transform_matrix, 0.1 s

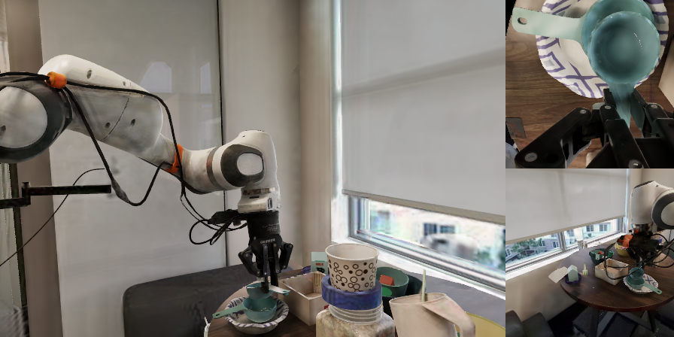R 524 105 99, 0 -16 -99, 100 8 -1, 22. Camera 162 -555 412, 44 89 -7, 89 -45 -2
matrix: -0.079 0.997 0.004 0.524 0.985 0.079 -0.156 0.105 -0.156 -0.008 -0.988 0.099; gripper: 0.022

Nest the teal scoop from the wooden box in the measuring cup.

matrix: -0.078 0.997 0.012 0.525 0.985 0.079 -0.154 0.107 -0.155 0.000 -0.988 0.077; gripper: 0.000
